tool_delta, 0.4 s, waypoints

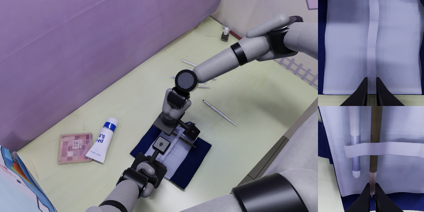R 28 872 423, -9 99 7, -56 1 -83, 5. L -8 865 279, 28 86 42, 83 0 -56, 10. Camera 889, 0 86 51, 100 0 0

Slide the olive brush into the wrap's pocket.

R507501496500498500495 L500500500500500500490
